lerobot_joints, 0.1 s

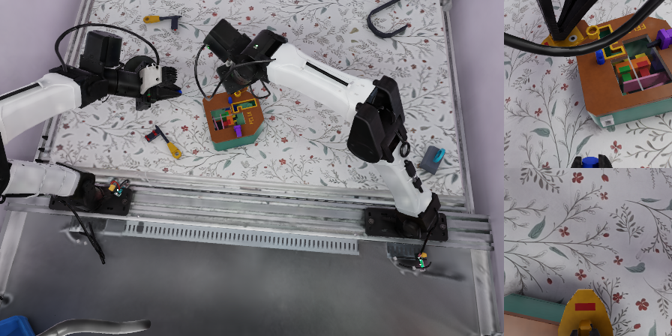R joints 58 135 125 -56 14 22, 326 53 113, 42 21 -88, 54 -84 5, 7. L joints -16 77 38 -12 44 55, 264 199 124, 24 -79 -56, -97 -13 -22, 10. Camera -154 -21 854, 31 2 -95, 8 -100 1
{"right_j1.pos": 58.3, "right_j2.pos": 135.1, "right_j3.pos": 125.3, "right_j4.pos": -55.9, "right_j5.pos": 14.0, "right_j6.pos": 21.8, "right_grip.pos": 7, "left_j1.pos": -16.1, "left_j2.pos": 76.7, "left_j3.pos": 38.3, "left_j4.pos": -12.5, "left_j5.pos": 44.0, "left_j6.pos": 54.9, "left_grip.pos": 11}

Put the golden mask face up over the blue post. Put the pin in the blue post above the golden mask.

{"right_j1.pos": 59.3, "right_j2.pos": 134.4, "right_j3.pos": 123.8, "right_j4.pos": -51.6, "right_j5.pos": 11.7, "right_j6.pos": 21.9, "right_grip.pos": 0, "left_j1.pos": -16.1, "left_j2.pos": 76.7, "left_j3.pos": 38.3, "left_j4.pos": -12.5, "left_j5.pos": 44.0, "left_j6.pos": 54.9, "left_grip.pos": 0}
